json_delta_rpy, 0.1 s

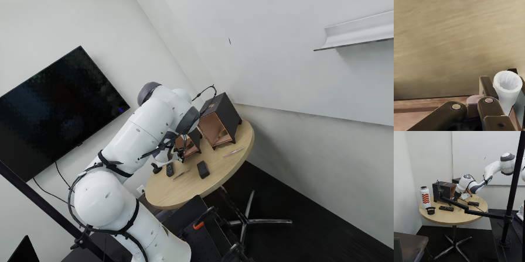R 676 -185 41, 45 -18 -87, 42 91 4, 19. Camera -583 -255 579, 94 -8 -34, -26 -80 -54

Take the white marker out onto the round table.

{"arm": {"position": {"x": -5.6, "y": -0.2, "z": 5.4}, "rotation": {"roll": -0.2, "pitch": 0.4, "yaw": -0.4}, "grip": 0.00}}
